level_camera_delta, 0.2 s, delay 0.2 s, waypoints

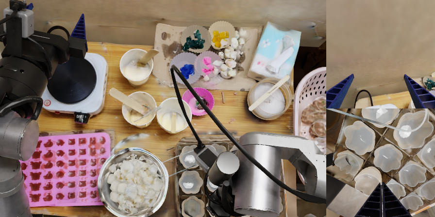R 145 873 17, -6 100 -8, 77 9 63, 4. L -210 679 371, 21 28 94, 98 1 -22, 103. Camera 946, 0 97 25, 100 0 0

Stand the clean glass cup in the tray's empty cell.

R499512499500501501496
